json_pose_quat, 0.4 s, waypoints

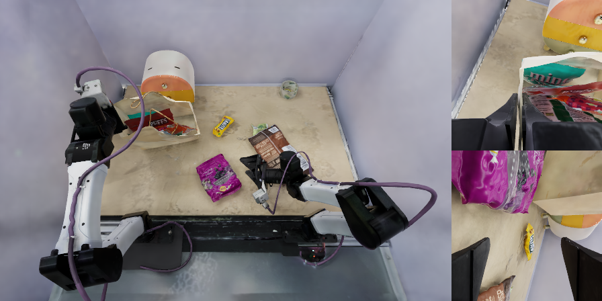R 233 -71 88, 16 93 -34, 19 31 93, 86. L 326 376 290, 87 26 -42, 31 -95 5, 4. Camera -108 12 857, 48 0 -88, 0 -100 0
{"right": {"position": [0.233, -0.071, 0.088], "rotation": [0.009, 0.124, 0.810, 0.573], "gripper": 0.086}, "left": {"position": [0.326, 0.376, 0.290], "rotation": [0.064, -0.829, -0.144, -0.536], "gripper": 0.004}}

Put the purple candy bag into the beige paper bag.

{"right": {"position": [0.213, -0.074, 0.074], "rotation": [-0.024, 0.126, 0.812, 0.570]}, "left": {"position": [0.327, 0.375, 0.292], "rotation": [0.062, -0.828, -0.142, -0.539], "gripper": 0.000}}
